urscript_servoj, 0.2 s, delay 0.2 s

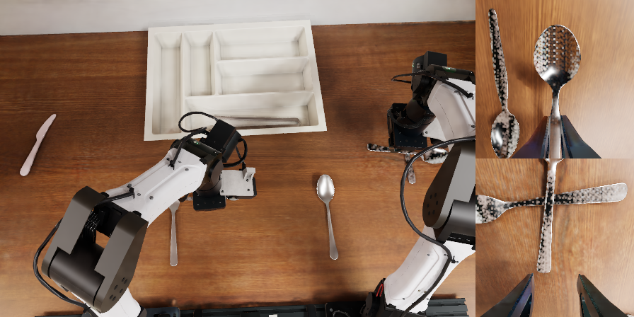R joints -14 116 89 -62 1 83, 372 -340 70, -1 -1 -100, -99 11 1, 36. L joints -32 102 63 -46 0 55, 268 79 37, 2 -5 -100, -100 -6 -2, 10. Camera 18 28 898, 37 -1 -93, -3 -100 0
servoj([-0.2386, 2.0232, 1.5459, -1.0879, 0.0113, 1.4415]) # right
rq_move(157) # right
servoj([-0.5665, 1.7779, 1.0918, -0.8061, 0.0076, 0.9628]) # left
rq_move(228) # left

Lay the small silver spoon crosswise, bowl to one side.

servoj([-0.2835, 2.0482, 1.5857, -1.1022, -0.0069, 1.4732]) # right
rq_move(154) # right
servoj([-0.5784, 1.8049, 1.0517, -0.7368, 0.0354, 0.9927]) # left
rq_move(255) # left
